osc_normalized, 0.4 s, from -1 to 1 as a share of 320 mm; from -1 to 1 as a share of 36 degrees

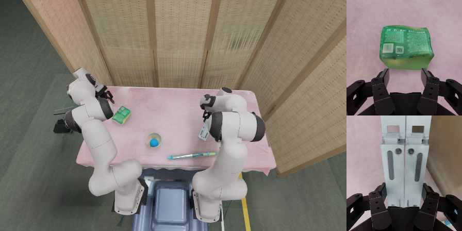R 495 -262 83, -18 16 -97, -35 -93 -9, 57. L 565 505 117, -22 -47 -85, -91 42 0, 55. Camera -171 -36 1248, 52 4 -85, 8 -100 1

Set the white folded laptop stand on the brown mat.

[0.136, -0.359, 0.023, -0.097, 0.045, 0.609, 0.60, 0.000, 0.000, 0.000, 0.000, 0.000, 0.000, -0.29]
